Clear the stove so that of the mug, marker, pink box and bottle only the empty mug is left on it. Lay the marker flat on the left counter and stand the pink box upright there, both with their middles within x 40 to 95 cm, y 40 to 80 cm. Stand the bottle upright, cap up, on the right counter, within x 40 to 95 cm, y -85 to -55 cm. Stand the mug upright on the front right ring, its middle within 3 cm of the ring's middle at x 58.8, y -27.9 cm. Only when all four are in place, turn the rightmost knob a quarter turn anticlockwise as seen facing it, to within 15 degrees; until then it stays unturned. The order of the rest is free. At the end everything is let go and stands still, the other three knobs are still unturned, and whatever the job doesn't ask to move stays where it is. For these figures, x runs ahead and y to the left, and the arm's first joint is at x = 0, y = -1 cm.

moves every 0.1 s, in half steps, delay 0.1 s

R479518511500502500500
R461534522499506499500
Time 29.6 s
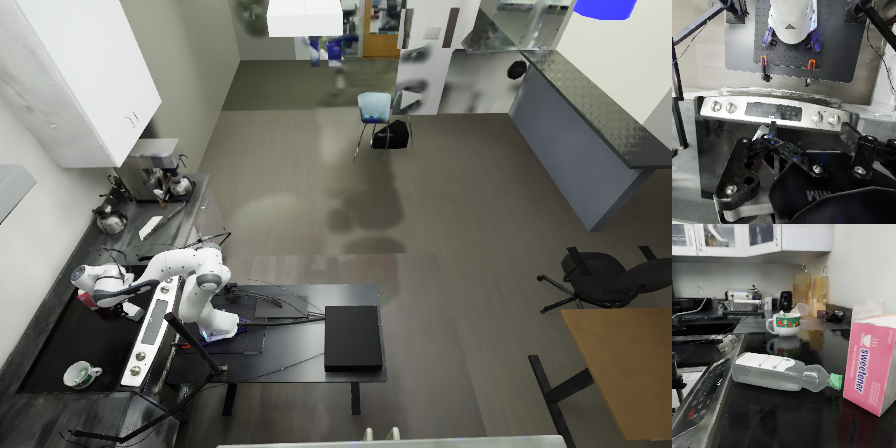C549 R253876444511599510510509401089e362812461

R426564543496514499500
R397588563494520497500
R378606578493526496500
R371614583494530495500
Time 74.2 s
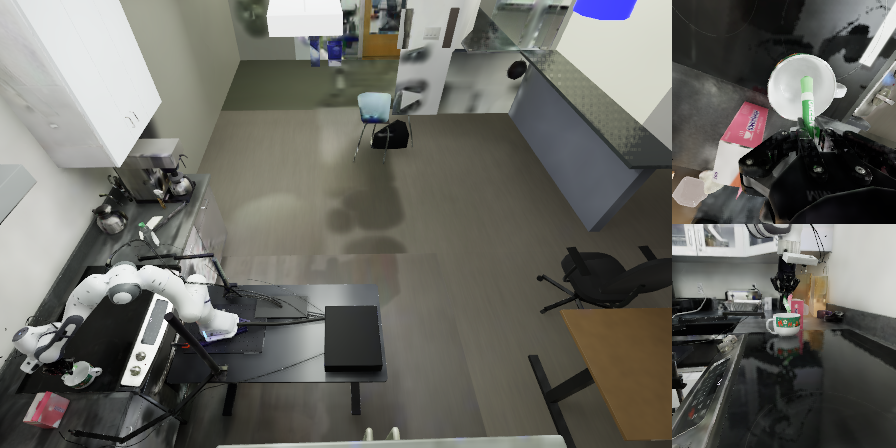C549 R176934382509598484594497535017e267825447

R583476451513590474490
R580480459516596474490
R574490470517600472490
R571498475517602472490
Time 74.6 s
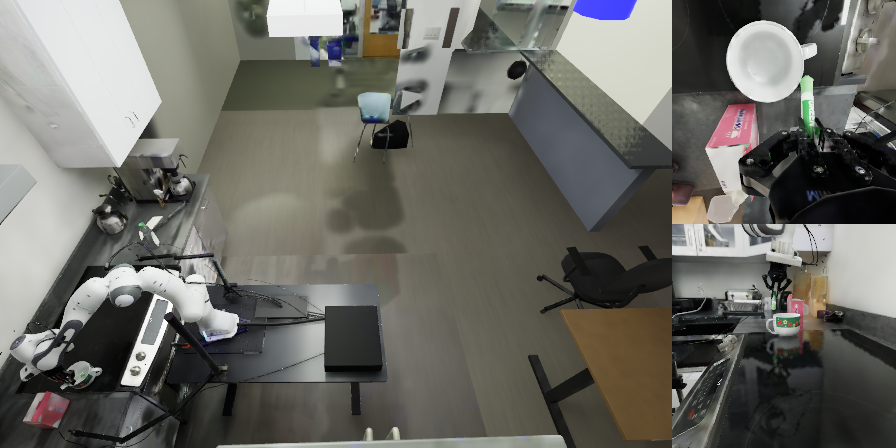C549 R186932371517597483598482495017e269824443

R566508479520602472490
R563512481520602472490
R560516482521602471490
R559518483521602471490
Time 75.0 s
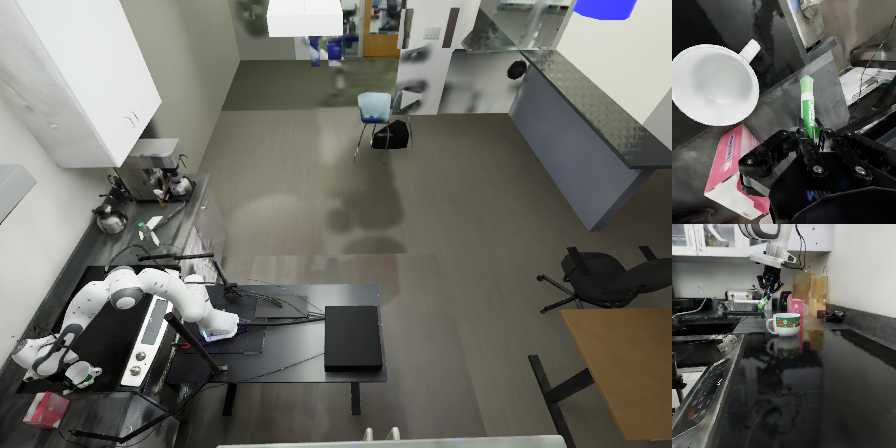C549 R194934365523595480580470449017e271823440

R553524483521602471490
R550528483521602471490
R546534482520602472490
R540540483520604472490
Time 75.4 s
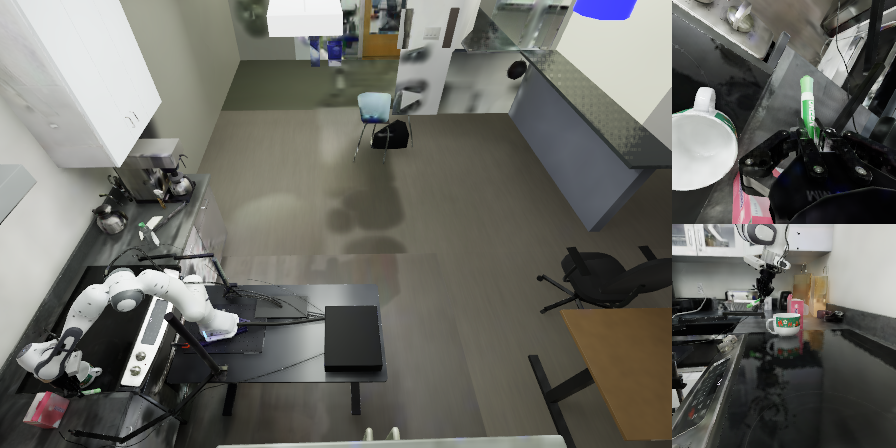C549 R202937360530592476541465416017e272823437

R537546483521604471490
R536552484520602469490
R533558484520602467490
R530564484520602467490
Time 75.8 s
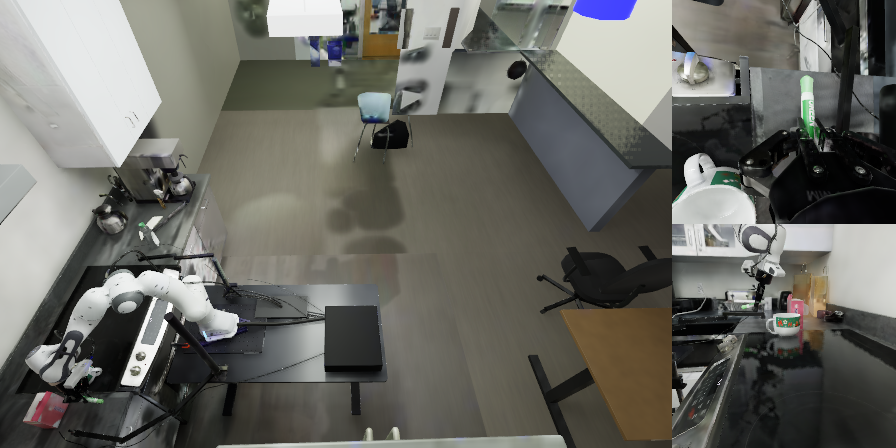C549 R208942355532589468491469405017e272824435

R529572486520600464490
R528578487520600464490
R525586490518594462490
R521592495518590462490
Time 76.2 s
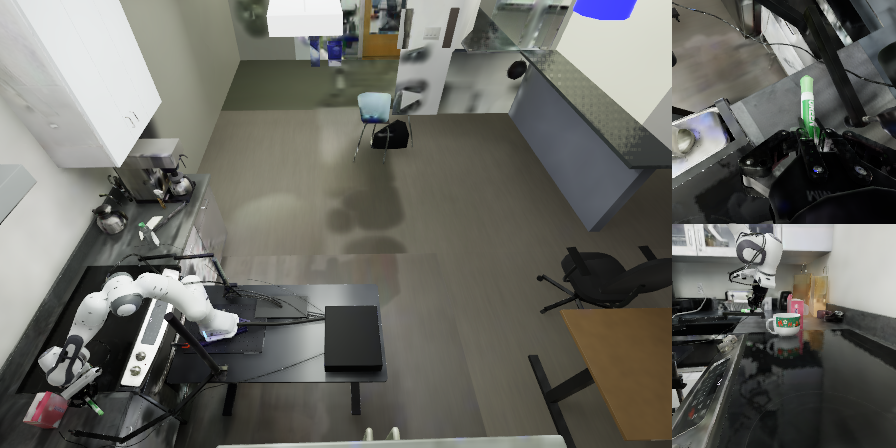C549 R212952350533585458444482419017e271826433

R514590502514572470490
R507588507513556477490
R503574511511536488490
R502562510510524492490
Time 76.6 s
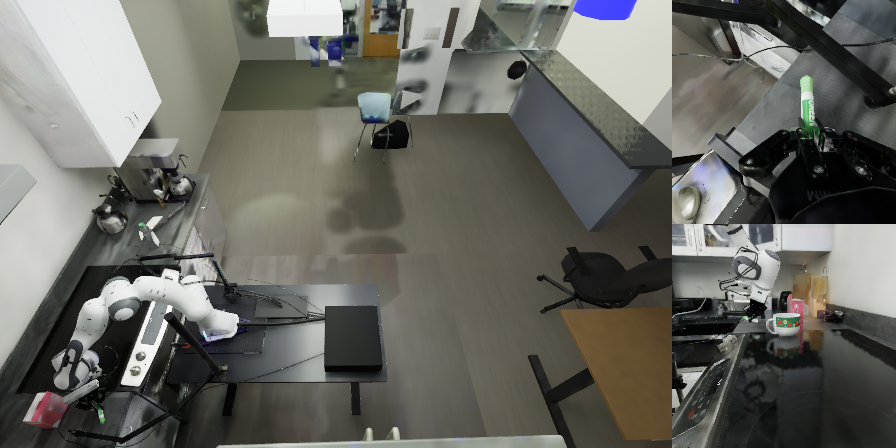C549 R215964349532582452419496441017e267831431

R499544507507516498490
R497532506506512500490
R494520503506510500490
R496512502504510501490
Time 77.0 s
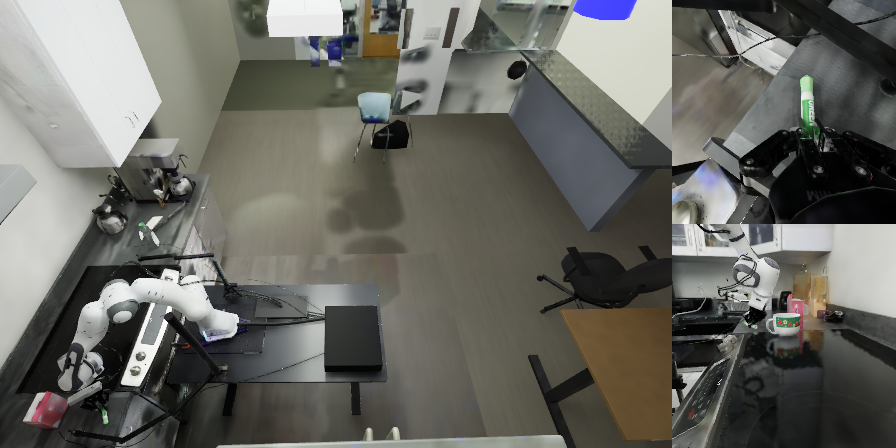C549 R215970350532581451417499445017e265834430

R496510502504508501490
R497508503506508503490
R497508503506508503490
R497508503506508503490
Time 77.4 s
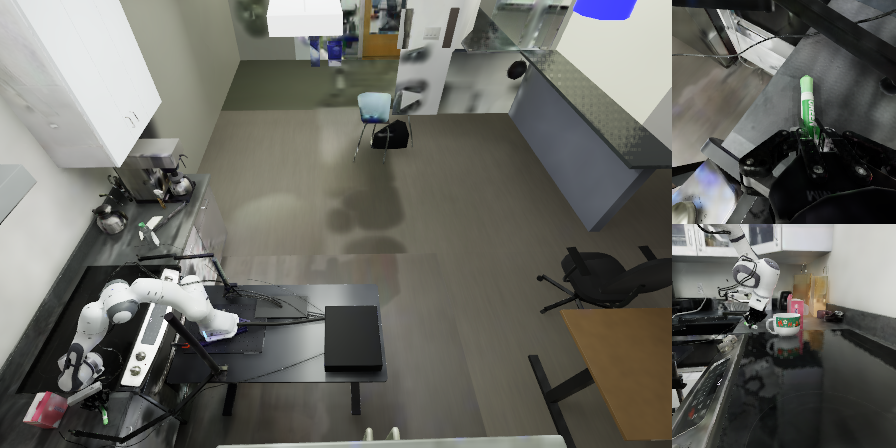C549 R215970350531582451416499445017e264835429

R500508503506506500490
R503506506504504498490
R505504507
R503502508
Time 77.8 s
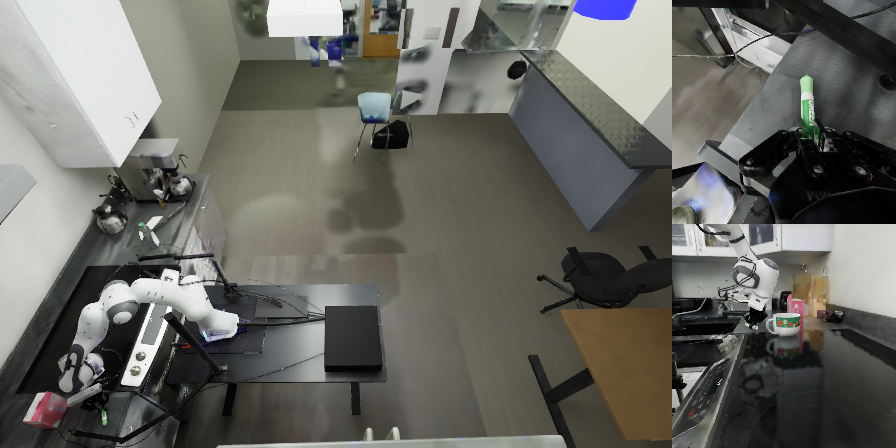C549 R214971349530582451415500448017e264835429

R503500506
R503498506
R502498504
R502498504
R502498504
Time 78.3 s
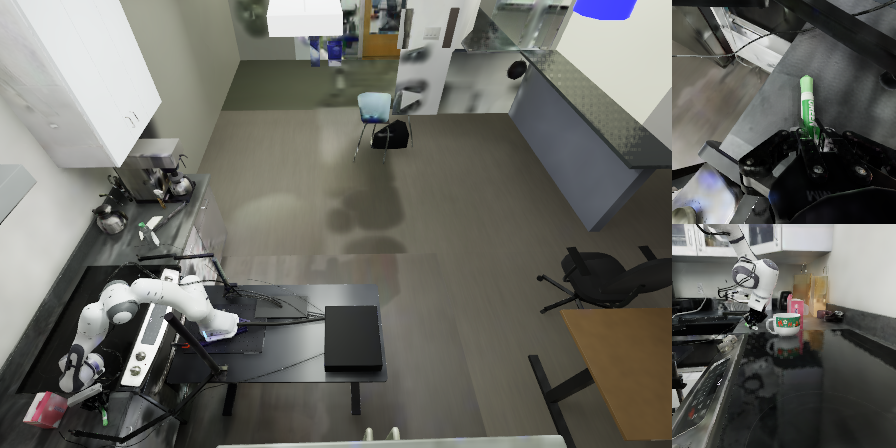C549 R215972350529582452414500448017e264835429

R502498504
R502498504
R502498504
R502498504
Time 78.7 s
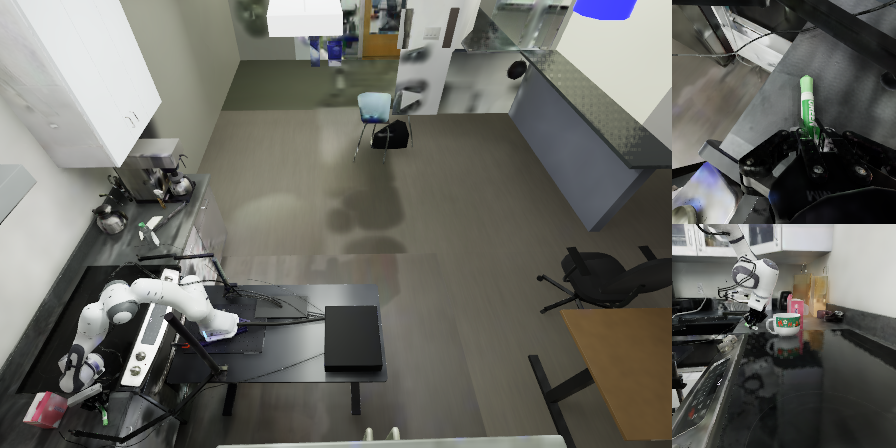C549 R215972350530583452415500448017e264835429

R502498504
R502498504
R502498504
hold
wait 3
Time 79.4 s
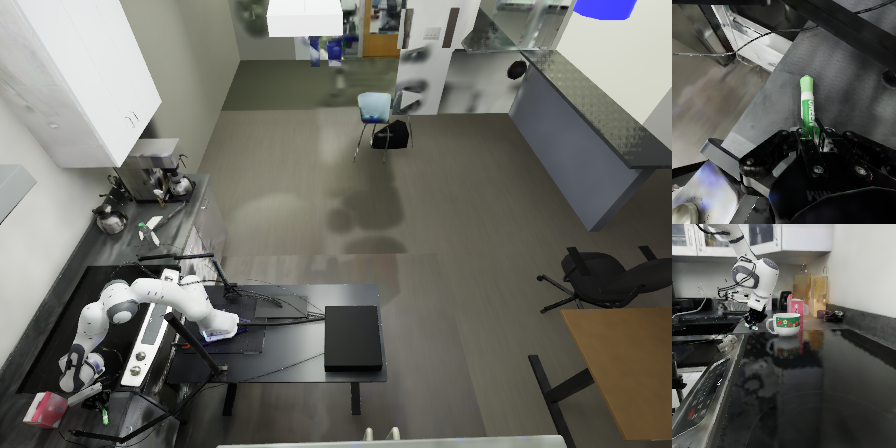C549 R215972350530583452415501448017e265835429

hold
R500498497500500500523
R500498497500500500523
R500498497500500500523
R500498497499500501514
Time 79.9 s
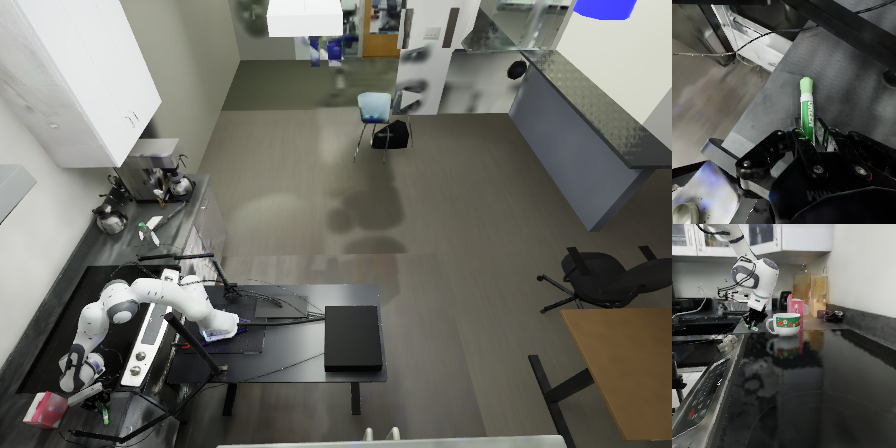C549 R215972351530583452415501448031e265834429

R495482506499500501505
R489468515
R474438541502496504500
R462412565505492510500
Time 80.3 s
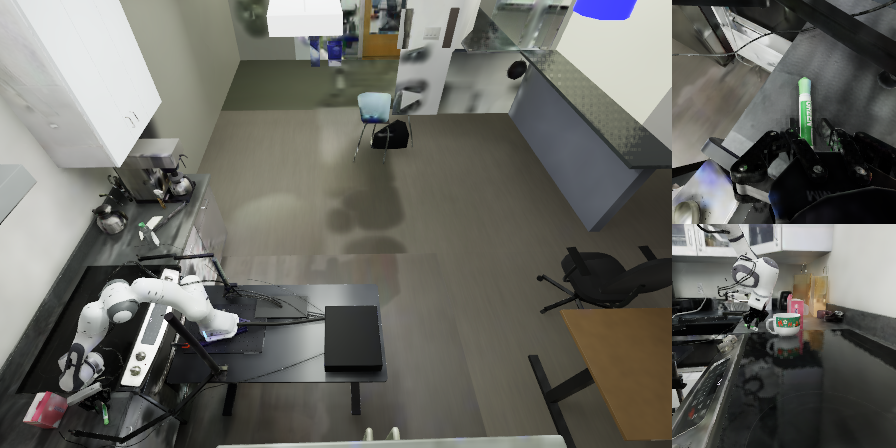C549 R214970351529583452415500448041e265833430

R448392596511480518500
R439382615517472526500
R434384626526462534500
R431390629529456540500
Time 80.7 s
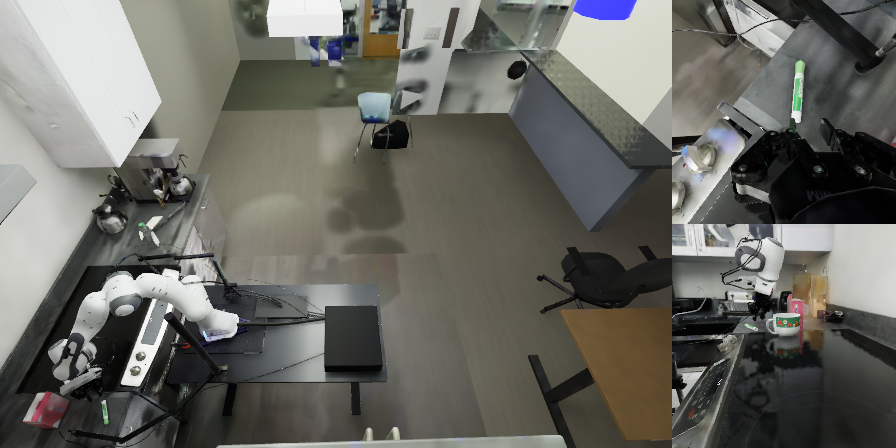C549 R204956364523589460421494440041e271825435

R427402631532452542500
R424414631535450542500
R424428628534454537500
R424436625533458532500
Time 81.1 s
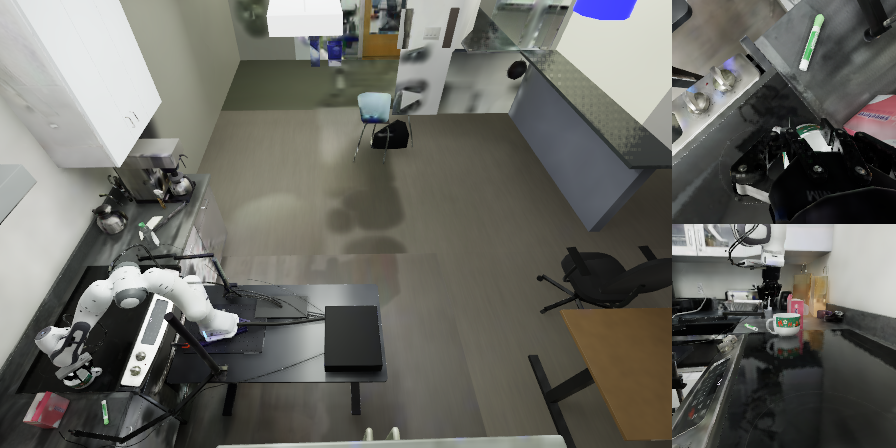C549 R190941385508598480437490423041e279817441

R438452603524466522500
R450464582516474515500
R471482547509482505500
R487492520504486501500
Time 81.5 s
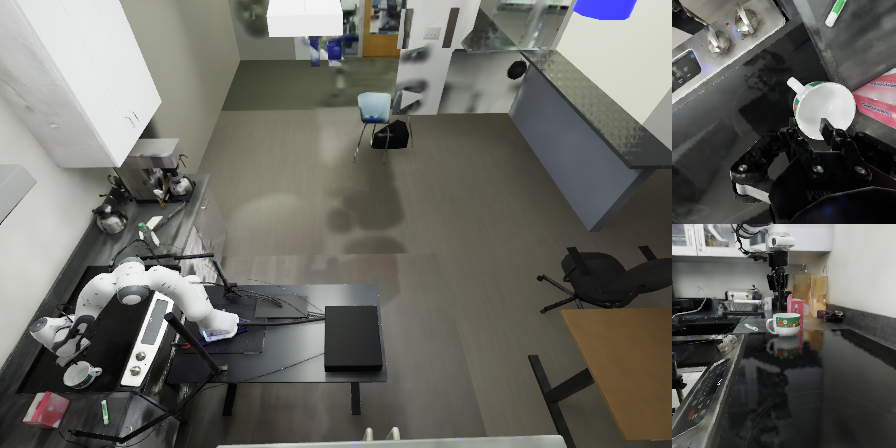C549 R181933401497600493448493415041e282814443

R496498504503490500500
R499500499501490499500
R499500499501492499500
R499500499501492499500
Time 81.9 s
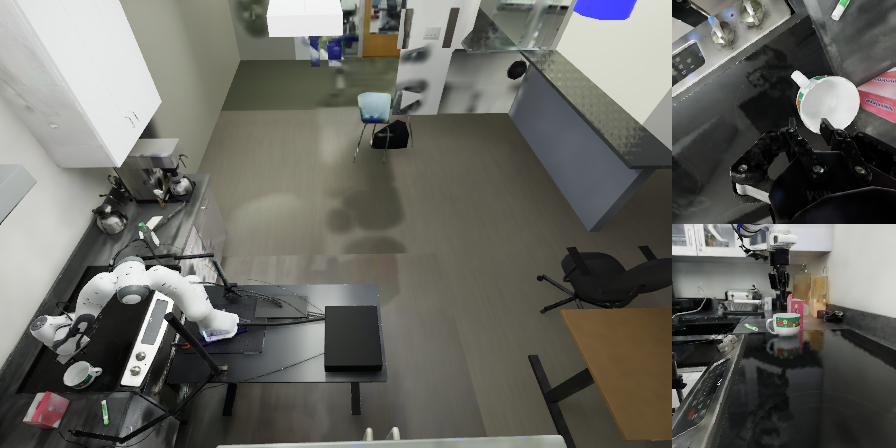C549 R180932403497600494450494414041e282814444

R497500497501492499500
R497500497
R494498497
R494498497
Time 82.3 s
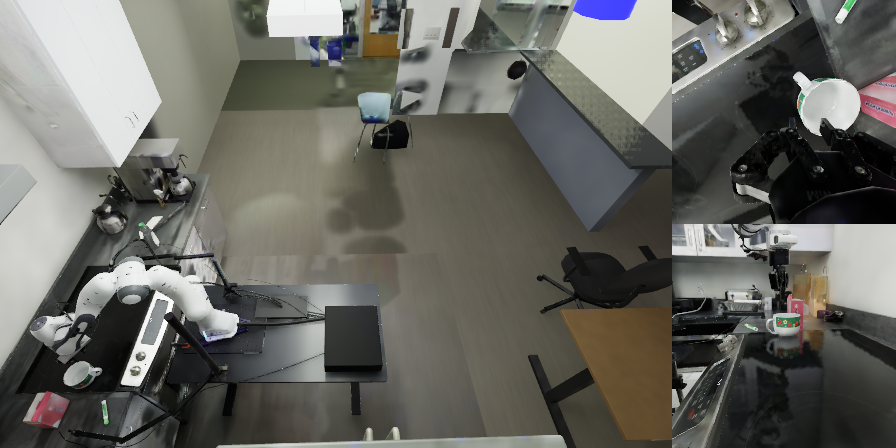C549 R180932403497600495453494412041e282814444

R494500497
R496502499
R496504499
R496506499
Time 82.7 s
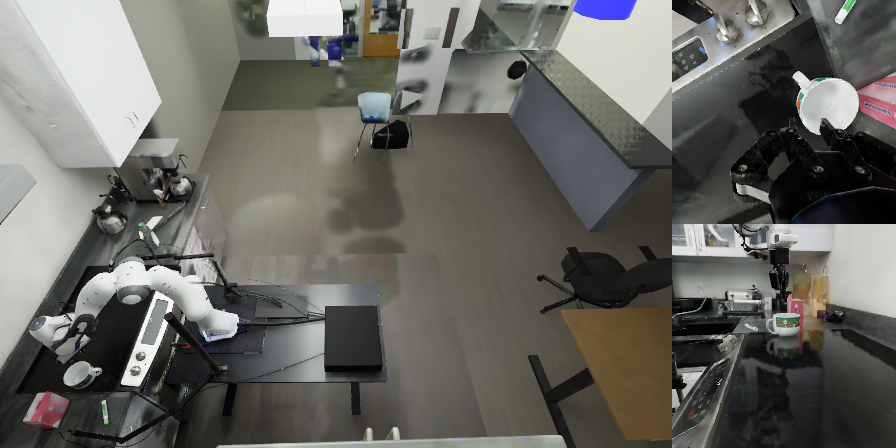C549 R180932403497600495454494412041e282814444

R496506499
R497504497
R499504499
hold
hold
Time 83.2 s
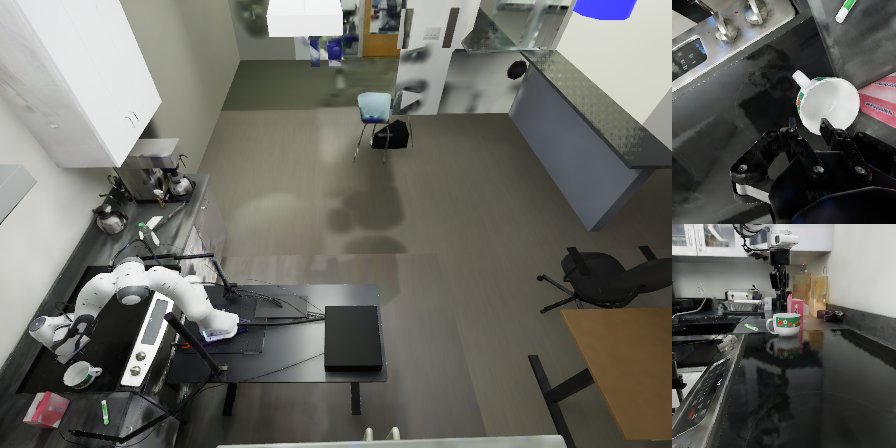C549 R179932402498600495454495412041e282814443

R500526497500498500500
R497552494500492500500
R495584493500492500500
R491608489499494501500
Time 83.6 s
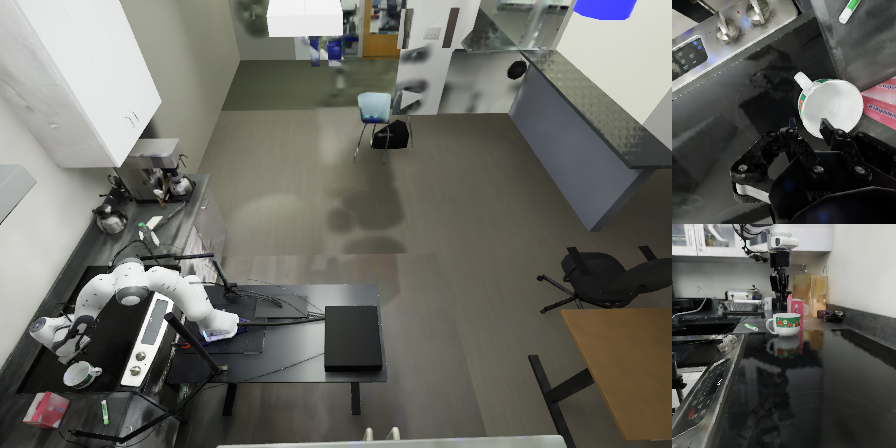C549 R180936403499600496455496411041e280816443

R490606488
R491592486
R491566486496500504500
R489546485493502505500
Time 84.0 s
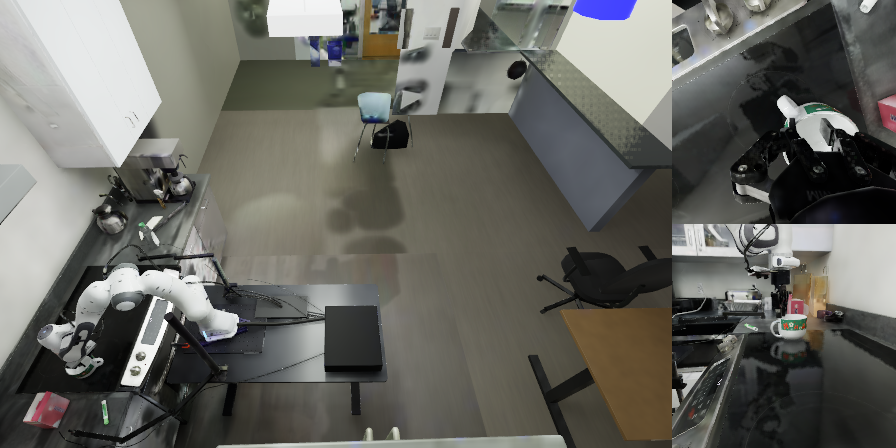C549 R180950403500600497457498410041e274821440

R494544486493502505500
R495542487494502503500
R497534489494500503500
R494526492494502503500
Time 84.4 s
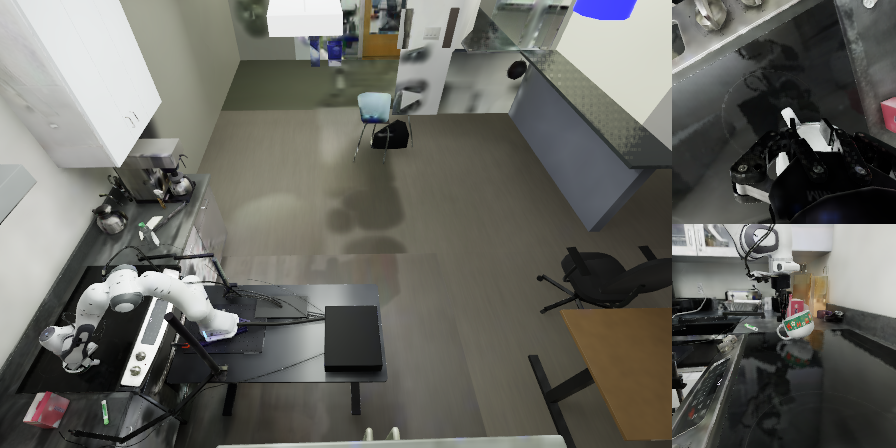C549 R179953402499600497457497410041e273822439

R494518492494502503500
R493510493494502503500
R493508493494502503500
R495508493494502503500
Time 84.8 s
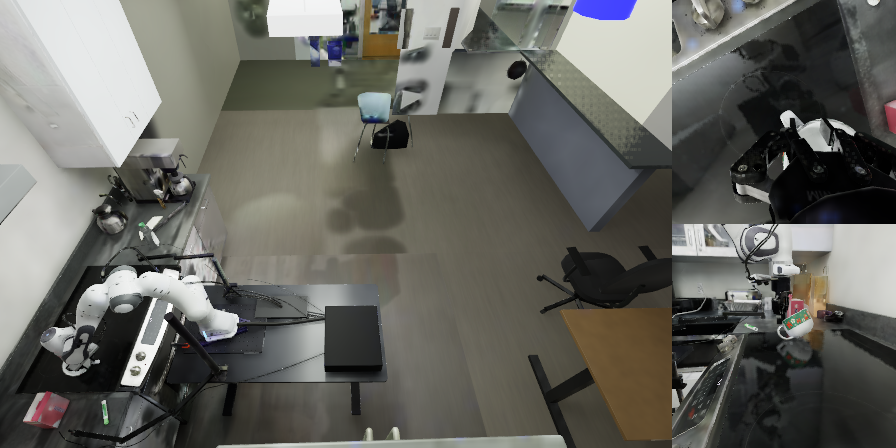C549 R179955402500600497457497410041e272823438

R495506493494502503500
R498506496
hold
hold
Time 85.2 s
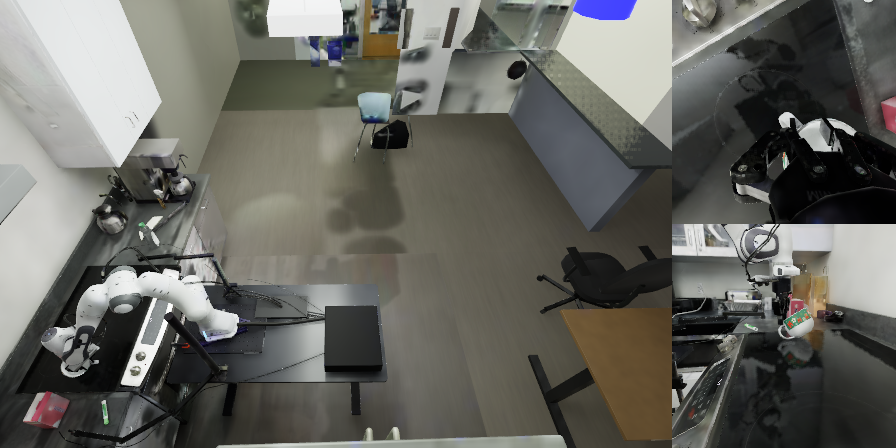C549 R178956401498600495456495410041e271824438

R503498503
R504498501
R506498503
R506492503
R506488503
R506480503
R506472503
R506462503
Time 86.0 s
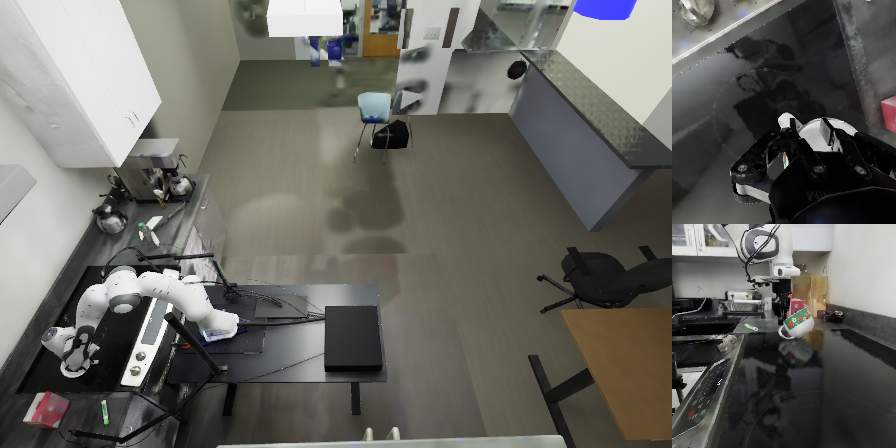C549 R178956401498600495456494410041e271824438

R506454503
R509446502
R513444504
R517442505
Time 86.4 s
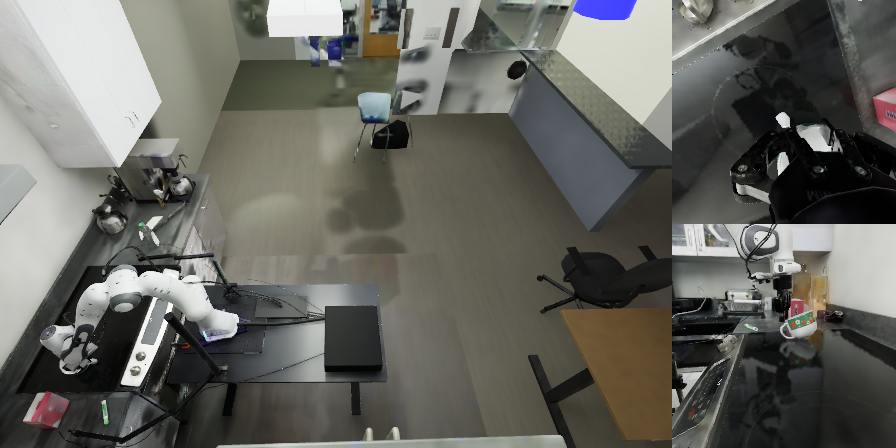C549 R176952400496600494456493410041e272822439

R519440506
R508424521503500494500
R495408536503500494500
R457404574503506494500
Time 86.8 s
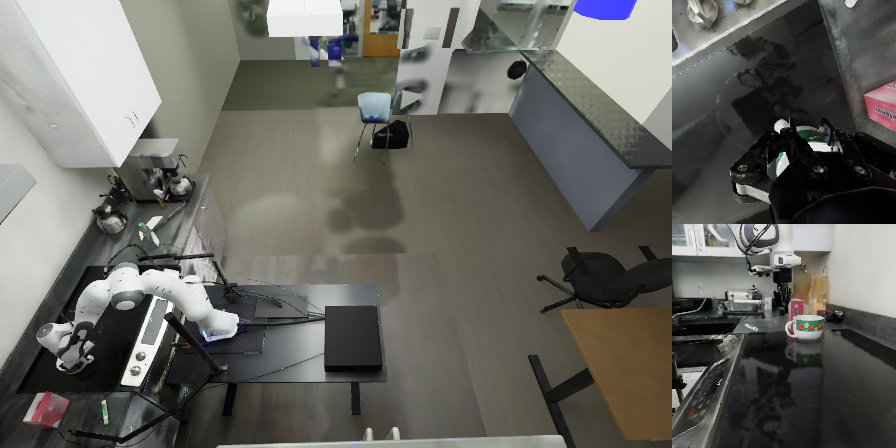C549 R176946400496600493456492410041e274820441

R424404607504510496500
R416430610504512496500
R423458600504510496500
R452480556503506494500
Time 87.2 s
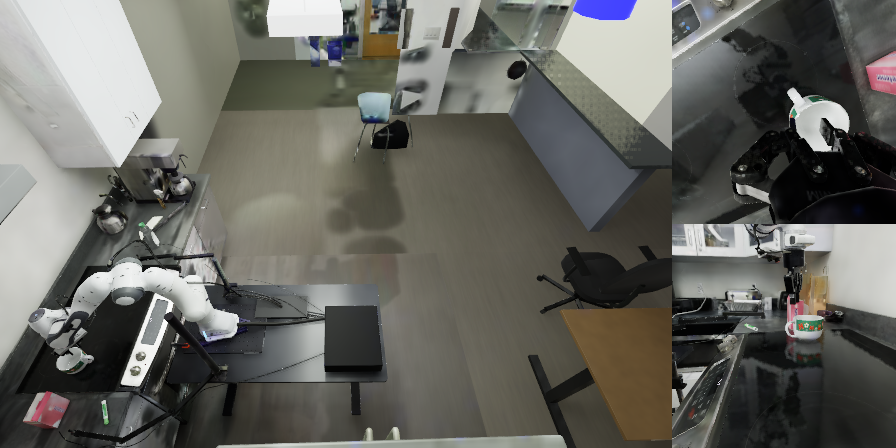C549 R166934415495600494452492413041e275818445

R474496520504502493500
R490502496502500491500
R498498490504500493500
R500494492503500494500
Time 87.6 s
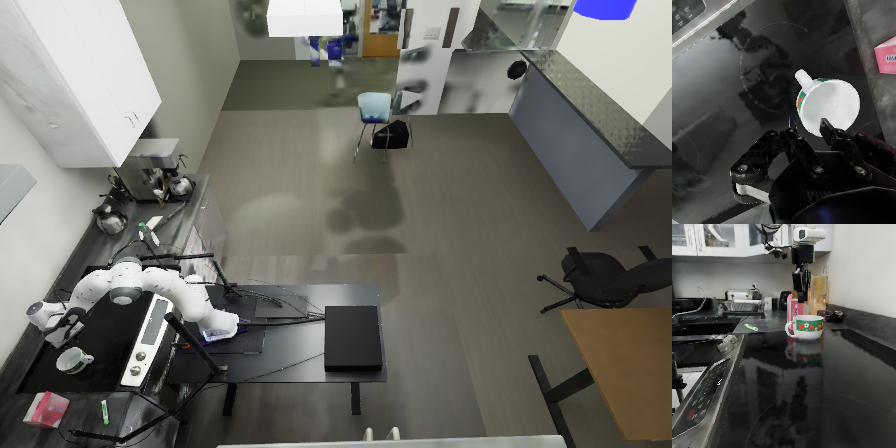C549 R162933420495600494451492413041e273820447

R501492493503500494500
R500492497
R500494500
hold
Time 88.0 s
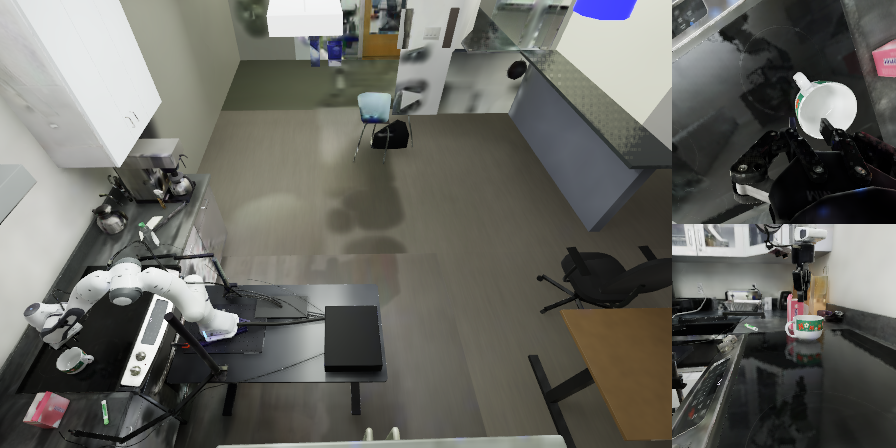C549 R162932419497600494451494413041e272820446

R499502504
R500504503
hold
hold
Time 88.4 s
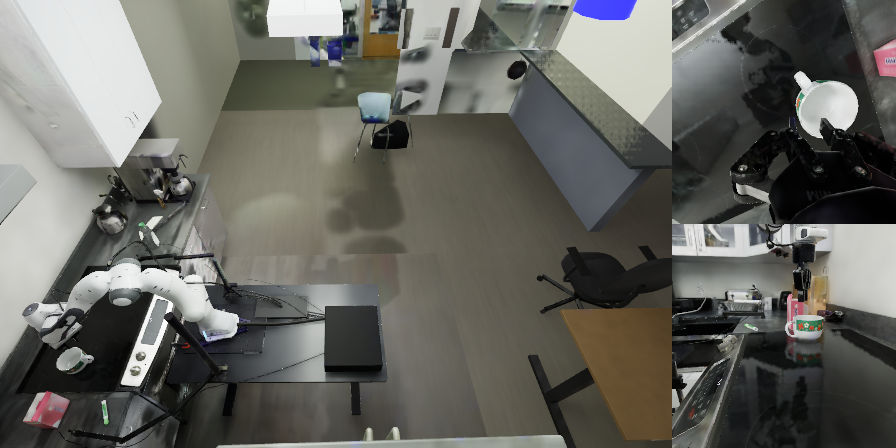C549 R162933419498600495451495413041e272821446

hold
hold
hold
hold
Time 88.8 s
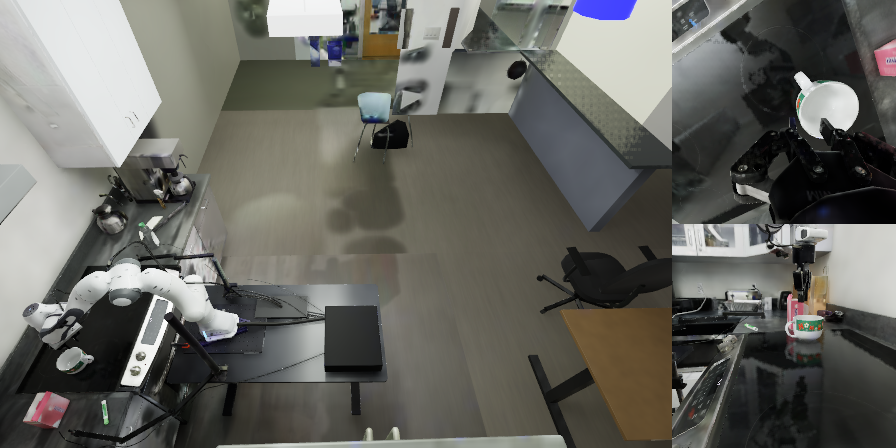C549 R162933419498600495451495413041e271821446

hold
hold
R499524499499508501500
R496552499499514501500
R494584497499512501500
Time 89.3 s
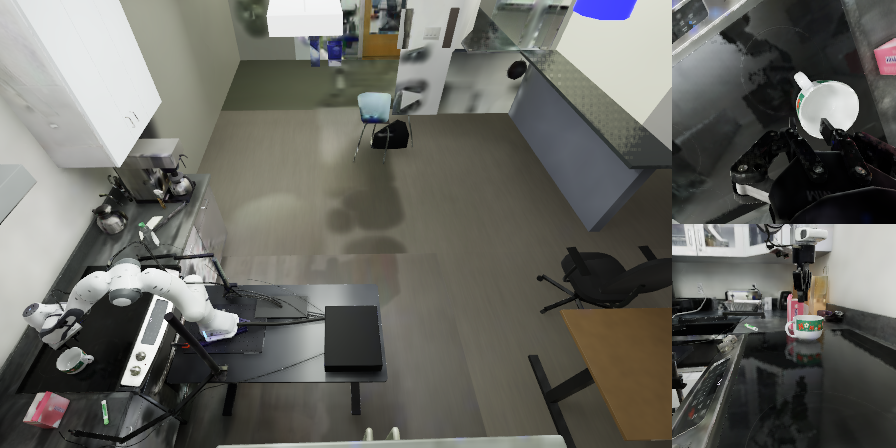C549 R162933419498600495449495414041e271821446

R493610496500508503500
R494608495
R494596495
R495570493
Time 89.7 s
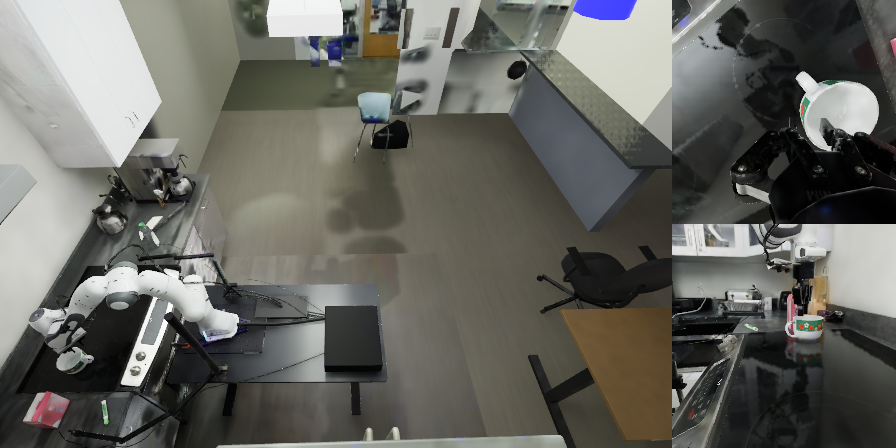C549 R161947419499600496446496416041e267826444

R494548495
R494530495
R494522495
R494514495
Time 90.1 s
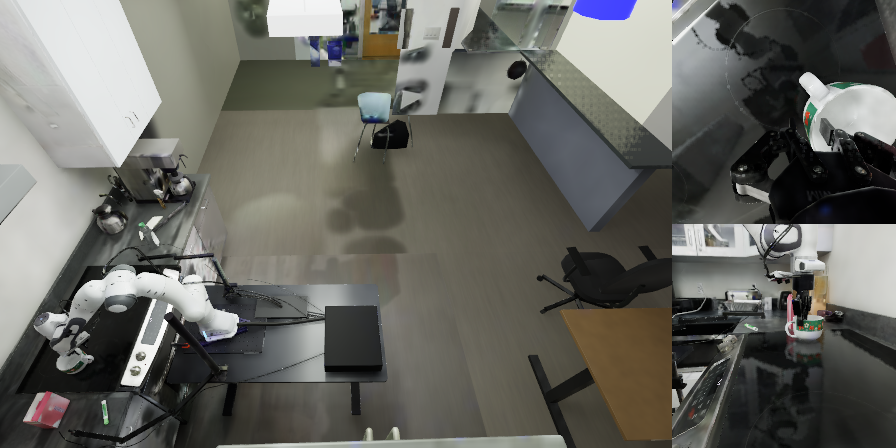C549 R161954419499600497445496416041e264829443

R495510493
R495508493
R495506493
R495506493
R495506493
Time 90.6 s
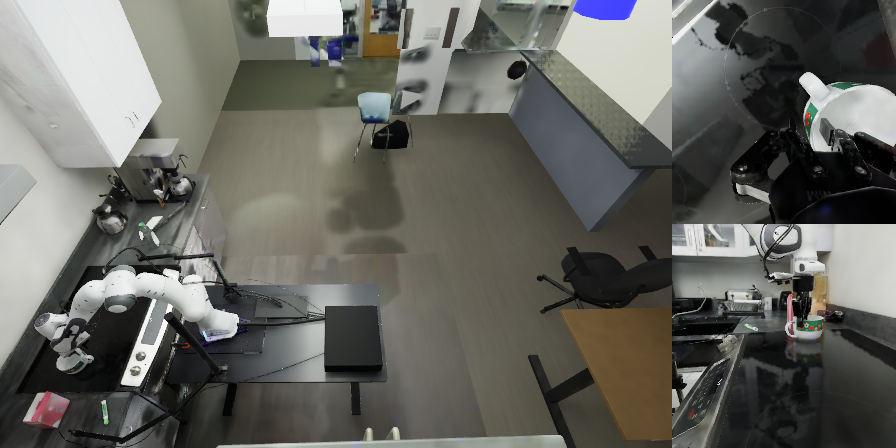C549 R161955419498600496445496416041e263830443

R497506494
R500506497
R501504499
hold
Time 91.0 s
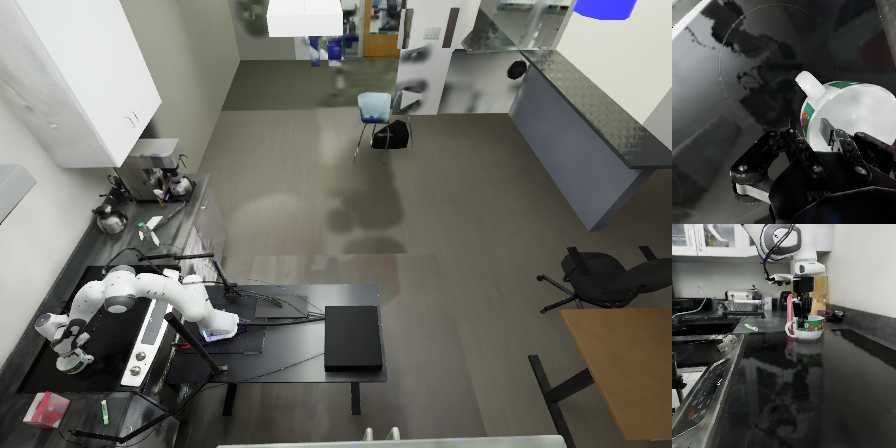C549 R160956418497600496445495417041e263830442

R503500503
R503498503
R503498503
R503498503
R503498503
R501496501
R501496501
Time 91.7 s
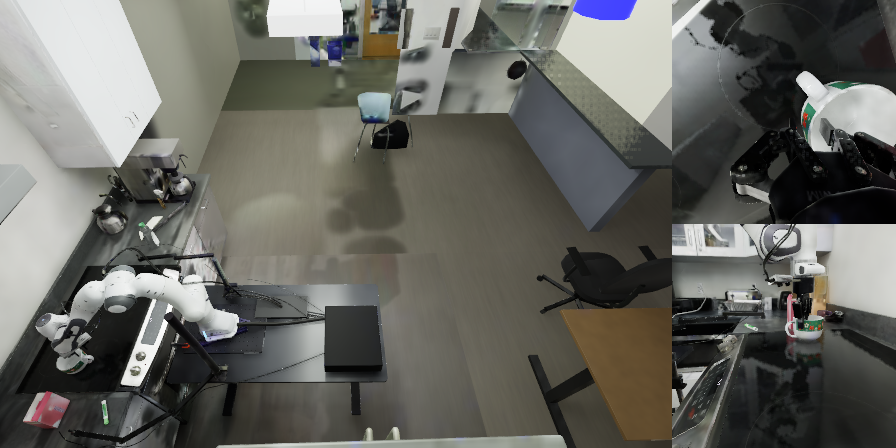C549 R161956418497600495445494417041e263830442

R503496500
R503496500
R503496500
R501496501
R501496501
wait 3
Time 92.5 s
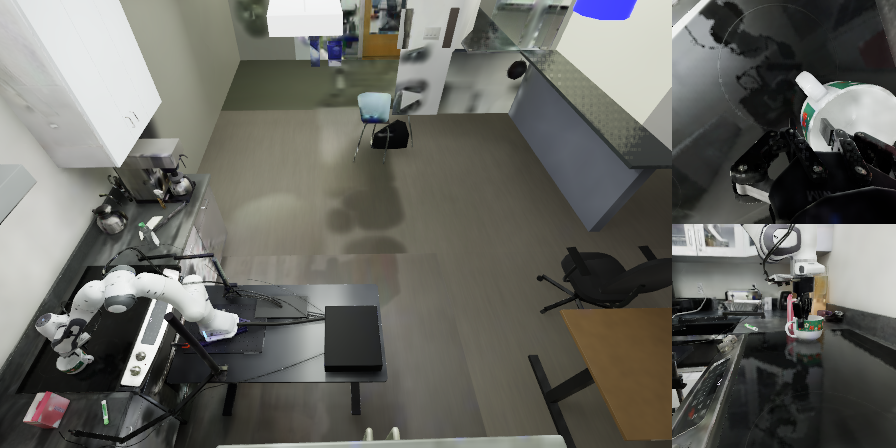C549 R161956418497600495445494417041e263830443

hold
hold
hold
R500500500500500500460
R500502500500500500460
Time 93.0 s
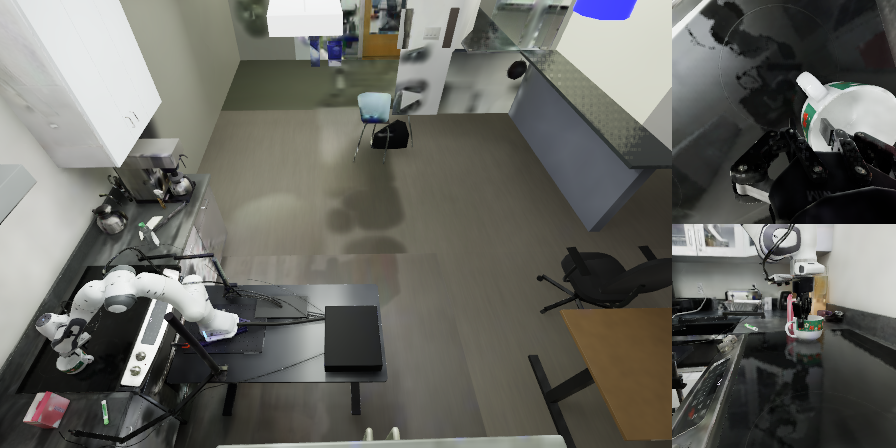C549 R161956418497600495445494417039e263830443

R500502500500500500464
R500500500500500500473
R500500500500500500482
R500500500500500500492
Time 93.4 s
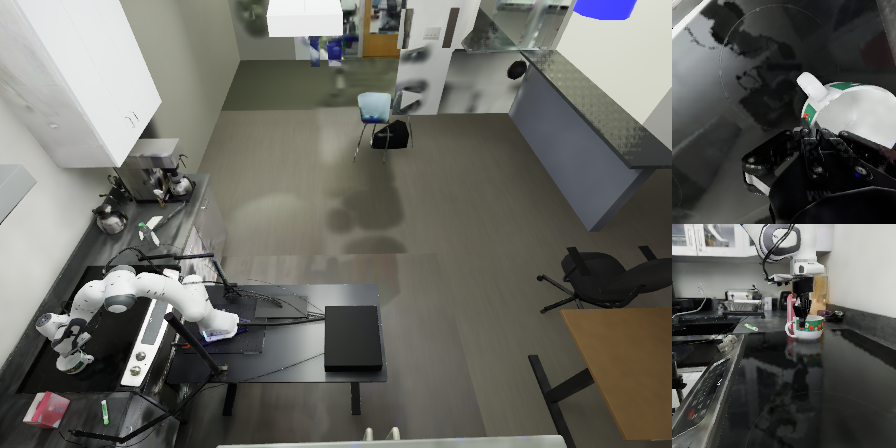C549 R161956418497600495445494416007e263830443

R499500499500500500495
R499500499500502500495
R499480499500502500495
R499462499
R499440499
R499420499
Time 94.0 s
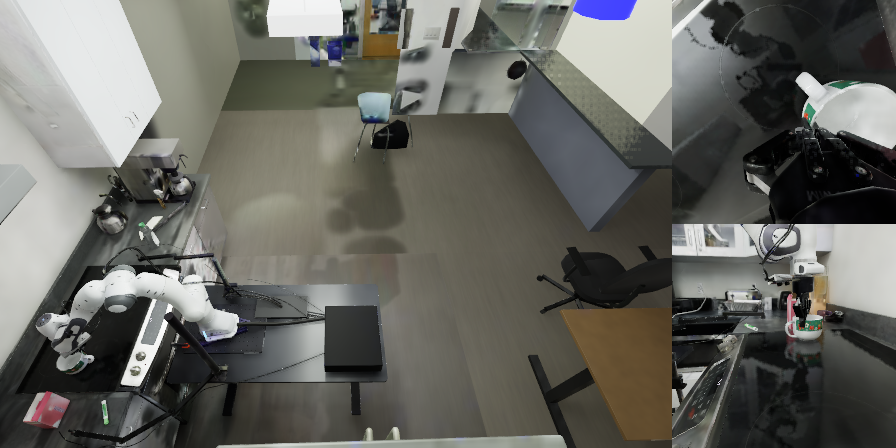C549 R161955418497600495445494416005e263829443

R501428501
R503444503
R503464503
R504480504
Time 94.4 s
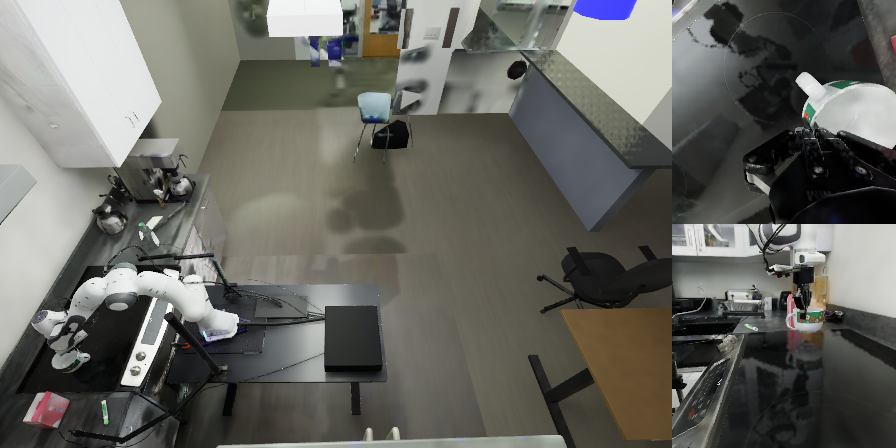C549 R160948418496600494445493416005e266827444

R503486506
R502486504
R499486504
R499488501
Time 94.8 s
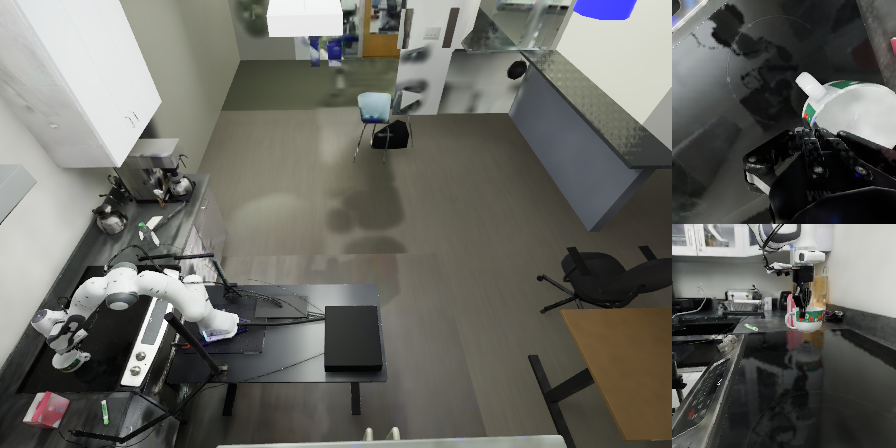C549 R161947418497600494445494417005e266826444

R497492500
hold
hold
R497504497
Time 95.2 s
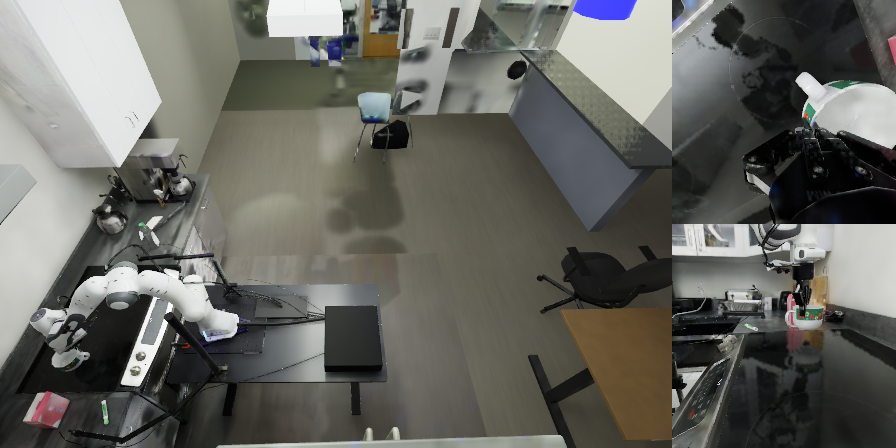C549 R161945419497600495445494417005e267825444

R497504497
R497504500
R497504500
R496504502
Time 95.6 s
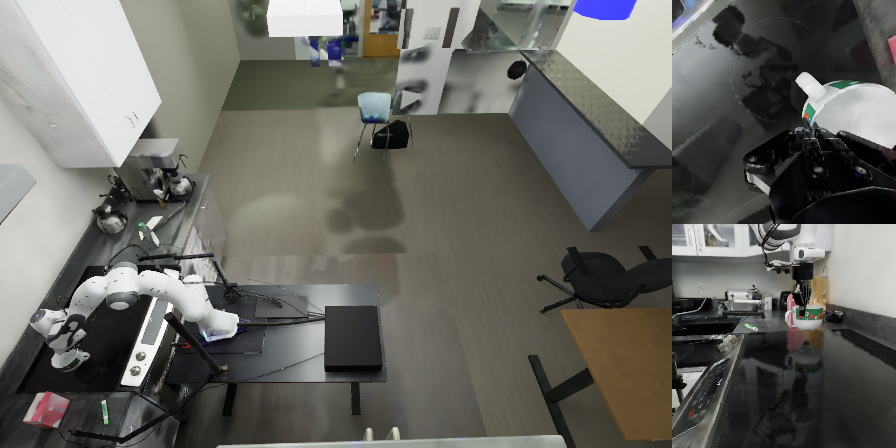C549 R161946418497600495444494417005e267825444

R497504500
R497504500
R496504499
R496504499
R496504499
R496502499
R496502499
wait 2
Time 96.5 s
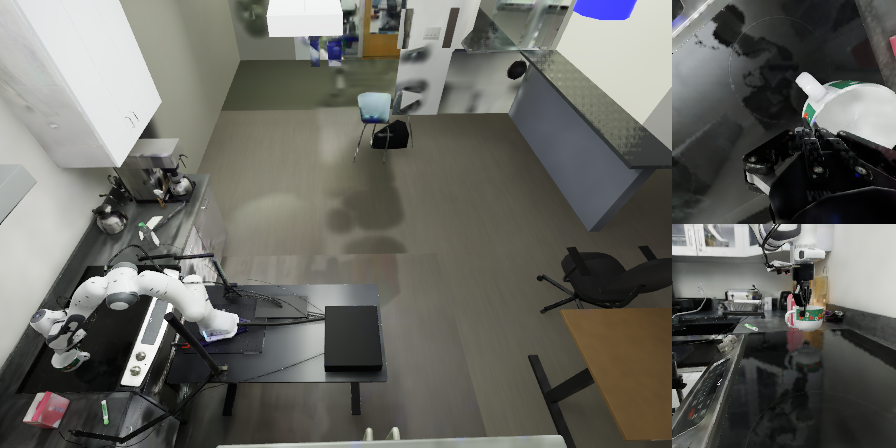C549 R161946419497600495444495417005e267826444

hold
hold
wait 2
R510498531500502500495
R517498561499506499495
